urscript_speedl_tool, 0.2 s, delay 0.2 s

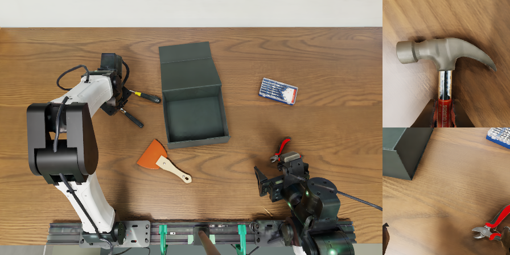R 234 682 121, -26 57 77, 95 0 32, 91. L -265 773 353, -24 95 19, 61 0 79, 10. Camera 789, 0 94 33, 100 0 0

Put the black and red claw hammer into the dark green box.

speedl(in_tool([0.004, 0.010, 0.004, -0.16, -0.15, 0.28]), a=5) # right
rq_move(0) # right
speedl(in_tool([0.020, 0.005, -0.118, 0.02, -0.01, 0.00]), a=5) # left
rq_move(255) # left
